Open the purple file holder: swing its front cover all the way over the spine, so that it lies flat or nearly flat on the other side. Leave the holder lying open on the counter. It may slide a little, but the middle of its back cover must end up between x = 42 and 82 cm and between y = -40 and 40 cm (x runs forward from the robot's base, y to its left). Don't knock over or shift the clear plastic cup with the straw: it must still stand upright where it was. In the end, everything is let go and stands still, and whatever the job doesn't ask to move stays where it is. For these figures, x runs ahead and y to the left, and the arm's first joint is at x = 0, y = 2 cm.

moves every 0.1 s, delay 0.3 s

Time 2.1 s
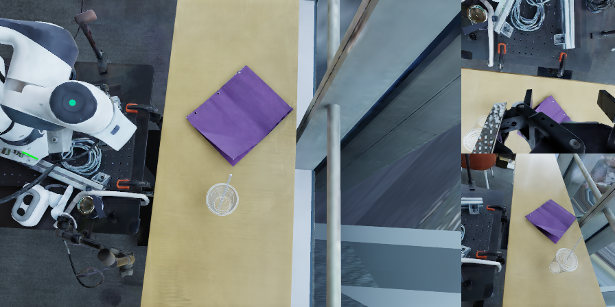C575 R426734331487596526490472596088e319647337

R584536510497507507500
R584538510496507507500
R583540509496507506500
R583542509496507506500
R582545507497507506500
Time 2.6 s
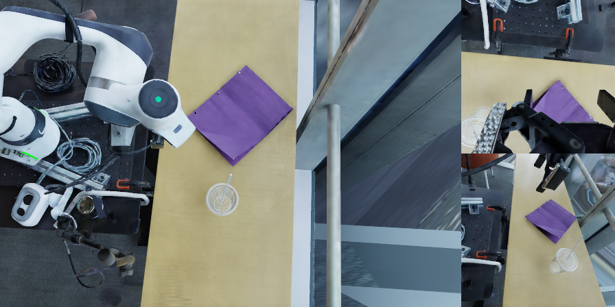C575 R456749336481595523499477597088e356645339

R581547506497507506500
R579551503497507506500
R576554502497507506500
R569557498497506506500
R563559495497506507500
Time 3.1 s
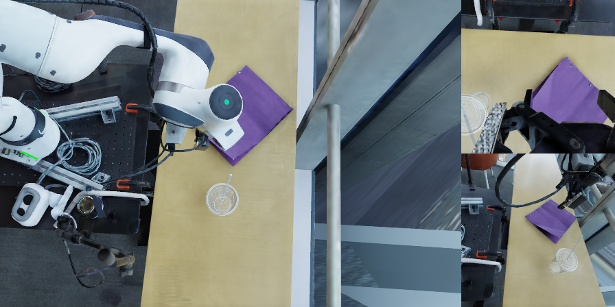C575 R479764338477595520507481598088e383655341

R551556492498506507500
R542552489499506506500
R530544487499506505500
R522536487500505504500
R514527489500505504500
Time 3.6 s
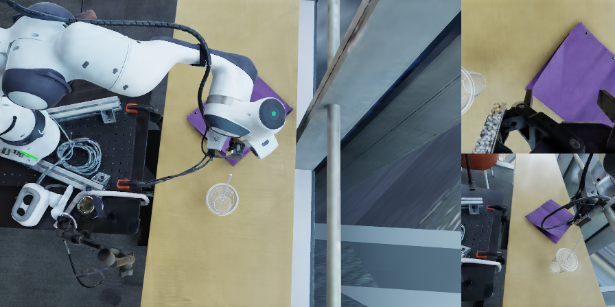C575 R499787336473595516513487598088e407675343

R510521491501504503500
R507511496501503503500
R506503499501503502500
R505497502502503502500
R504495503502503502500
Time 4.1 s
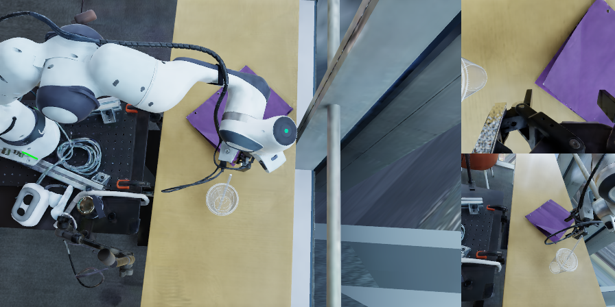C575 R504801331470594515517490598088e416689341

R504495503502502502500
R503496502502502501500
R503498502
R502499501
hold
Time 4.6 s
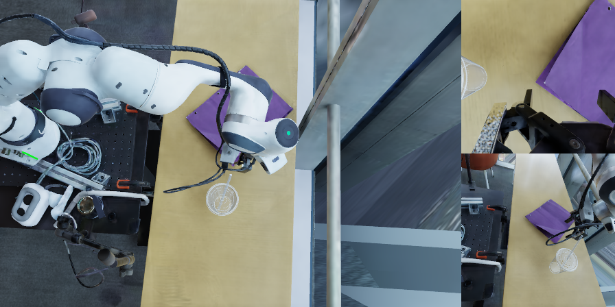C575 R505802331469594515518490598088e417691340

hold
hold
hold
hold
hold
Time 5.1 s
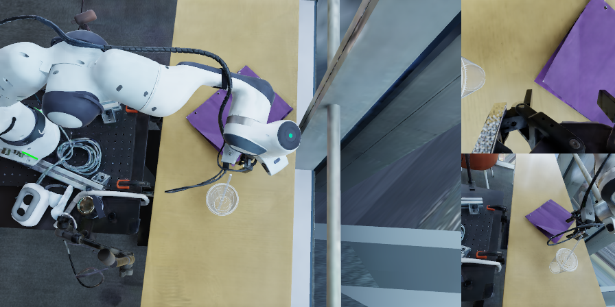C575 R506802331469594517520489597088e417692340

hold
R496514503
R492528506499501501500
R491534507
R489543507
R489547507
R491536505
R490533505
R490530505
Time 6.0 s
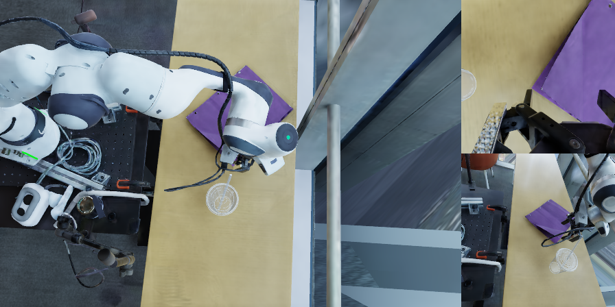C575 R503812333467593518521489597088e419696340

R493519503499500497480
R496509501499499497480
R499501497499499497466
R500497494499499497476
R500490493499499498468
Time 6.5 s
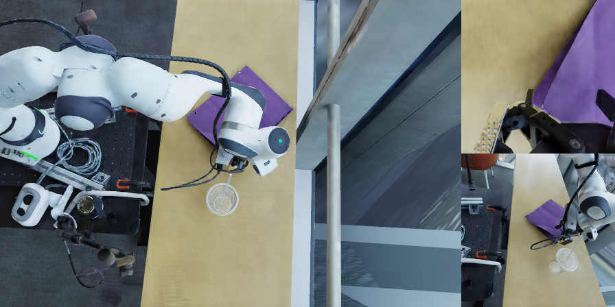C575 R500822335467593518522489597080e420699341

R498488493499499498476
R495487497499499499468
R495486498498498500477
R494486506497498500469
R495485512497498501479
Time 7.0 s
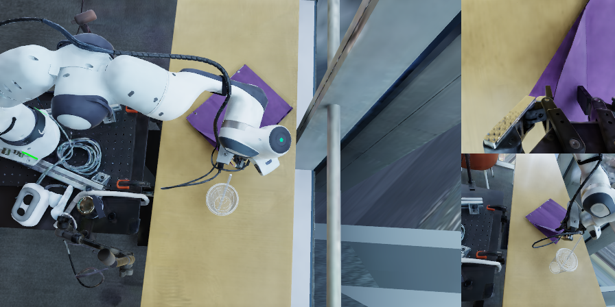C575 R502817335469593519522487597035e419696341

R491477524495501496484
R489466533493504490489
R481460529491507484500
R470457522490509481500
R459458514490511480500
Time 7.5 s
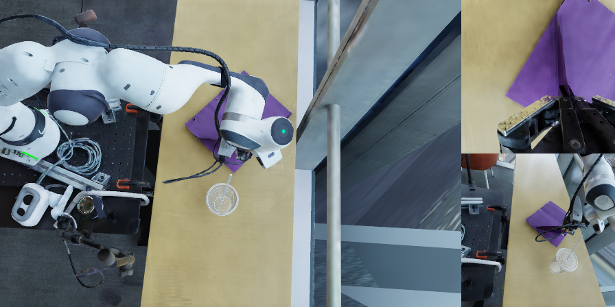C575 R504811341471594519522487597002e417692343

R452460510490512481498
R448463512489513481498
R448465515489512481498
R449466520488512481498
R450467525487511481498
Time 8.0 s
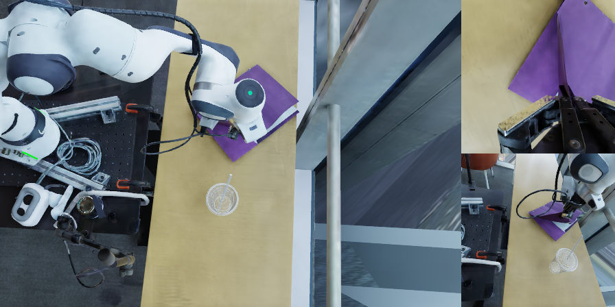C575 R502798351495599511533491594002e403671351

R454468528487510482498
R458472530489508484498
R464477528492506486498
R470482523494503489498
R475486518495501491498
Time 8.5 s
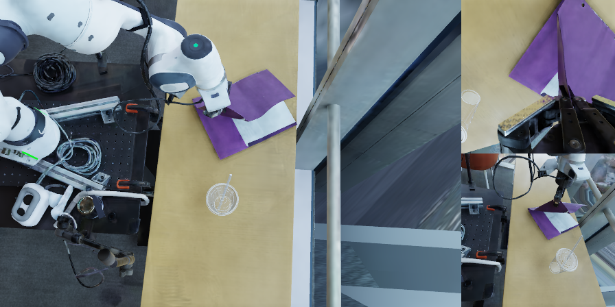C575 R491787360518598493547498588002e385657357

R479489515496499493498
R482492513497498494498
R483494512498498495498
R483495510498498496498
R483496510498497497498
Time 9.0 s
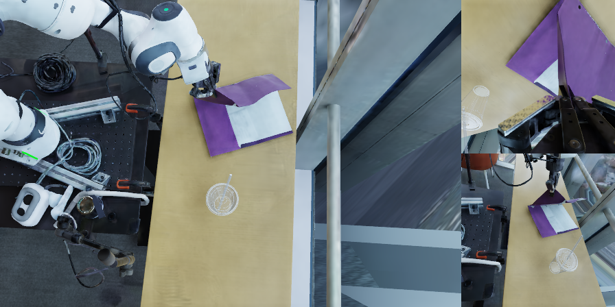C575 R486780369529594481553501585002e375652360

R483496510498497497498
R482496509498497498498
R482497507499497499498
R482498504
R483499501
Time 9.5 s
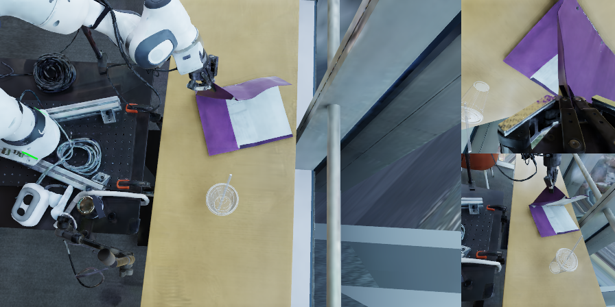C575 R485778373534591477553501585002e373651361

R483499499
R483500499
R484499500
R488499501
R493499501
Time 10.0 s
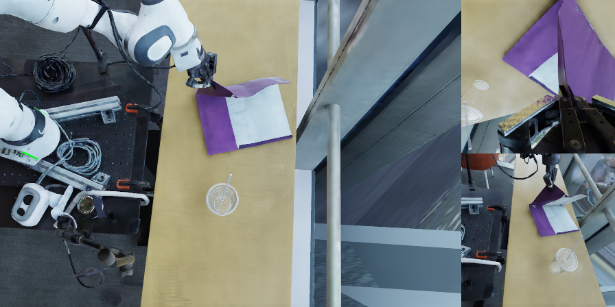C575 R484778373535591476553502585002e373651361

R498500501
hold
R503501500
R503501500
R503501500
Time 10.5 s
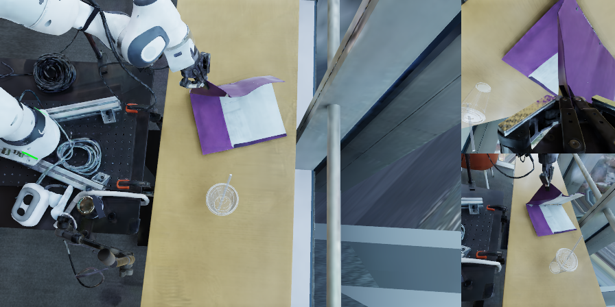C575 R480777374534591478551502586002e370650358

R503501500
R503501500
R503501500
R503501500
R503501500
R503501500
R503501500
R503500500
R503500500
R502500501
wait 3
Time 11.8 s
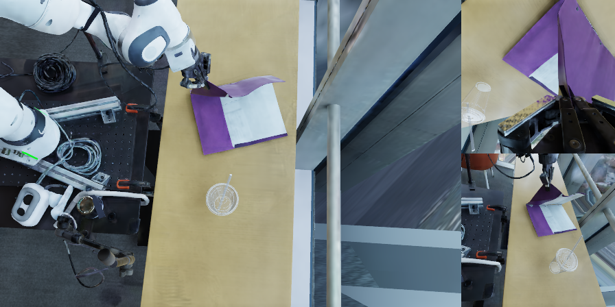C575 R481778374535591477551502586002e370650359

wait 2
R495494513495496496498
R490489525490492492498
R485487536486488489498
R480486541484487489498
R479487540483486490498
R480488539483486491498
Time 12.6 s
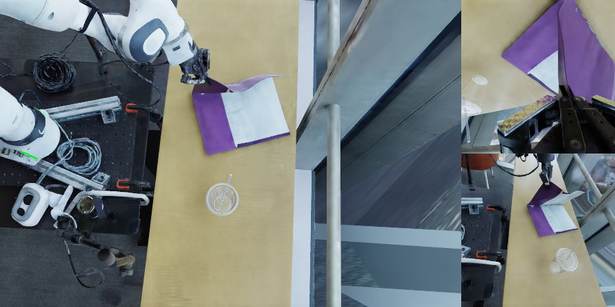C575 R481777378541587474546505589002e370650360

R481492539481486492498
R482496540480488493498
R484502541479491496514
R486508542478494499500
R492509531483496501500
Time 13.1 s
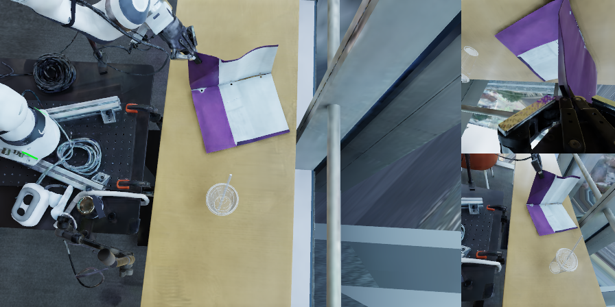C575 R474773394557574465530521593002e365650366

R490517530485499506513
R488521529486501510510
R488520525488502511507
R488525528490501511518
R487531528491501510518
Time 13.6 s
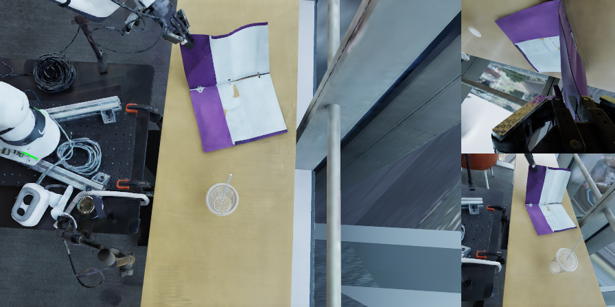C575 R468775409561565455524539589022e364654378

R488529523493501509518
R489534522494500507524
R491537522495500506515
R492534518496500505514
R493538516497499504516
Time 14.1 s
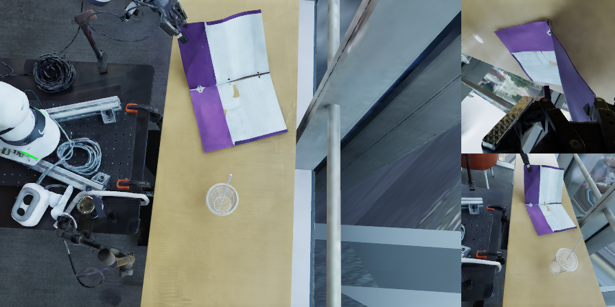C575 R464784420555566449521548585044e366662389

R493542515498499503511
R494538512500500503509
R495543512501499502507
R496546511502498502507
R497547508502498502512
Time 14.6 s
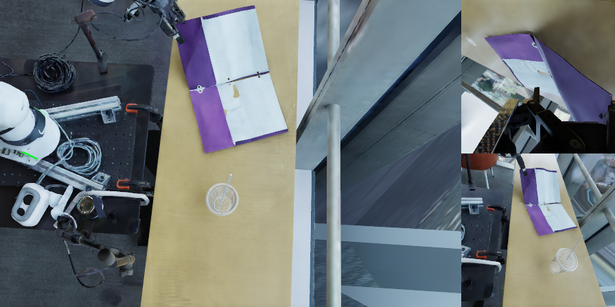C575 R461797426555565448518552583069e368671398

R498546506502499501505
R494536508502499501510
R490526512502499501506
R481514520502499501506
R474505526
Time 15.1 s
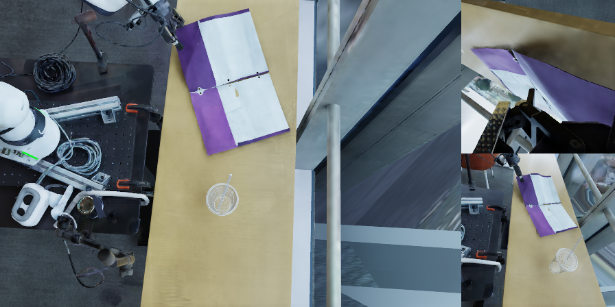C575 R460811429556565449516552584082e369679405

R468487529
R500500500500500500500
R500500500
R505502492
R504502493
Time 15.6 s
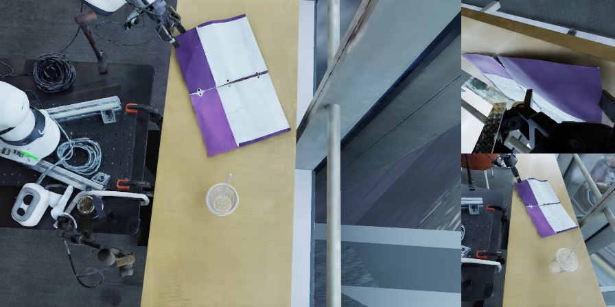C575 R456815435558566452514550586088e369682407

R502502496
R501502497
R500502498
R500501498
hold
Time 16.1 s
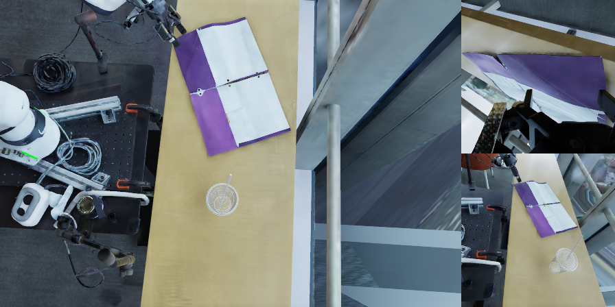C575 R457815435558566451515550585088e368683408

hold
R498501501
R498501501
hold
hold
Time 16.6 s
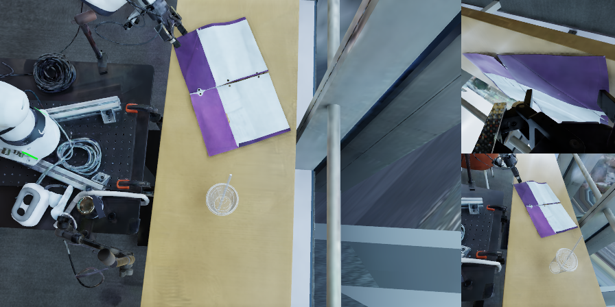C575 R457815434557566451515550585088e369683407

hold
hold
R507478506
R515456512
R521437518
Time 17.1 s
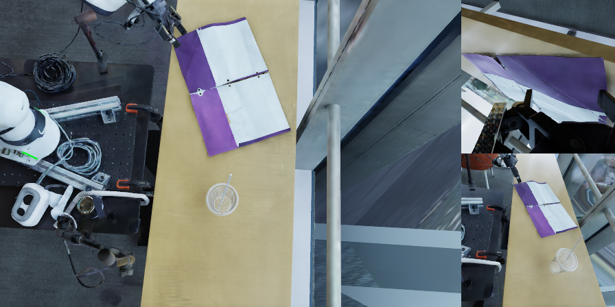C575 R457816434557566451515550585088e369682407

R522426520
R514444513
R504467505
R497488499
R494499497
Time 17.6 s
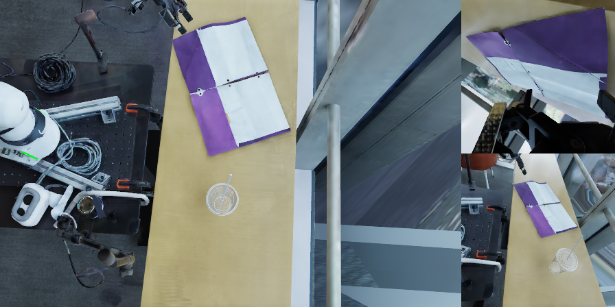C575 R464800440558565451515551585088e369679404

R494501497
R495501497
R496501497
R497500497
R497499498
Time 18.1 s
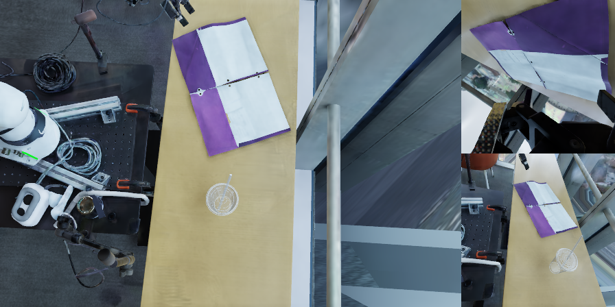C575 R465794441557566451515550585088e369675402

R498498499
R498498500
R499498500
R499498500
R499498500
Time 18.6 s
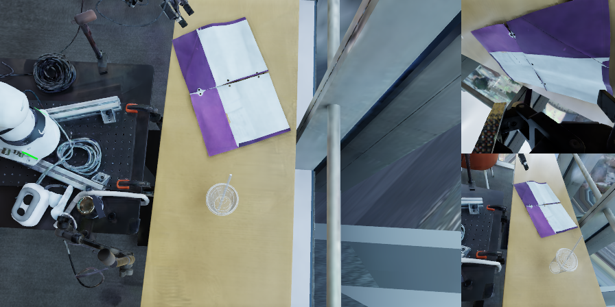C575 R465795441557566451515551585088e369675402

hold
hold
hold
hold
hold
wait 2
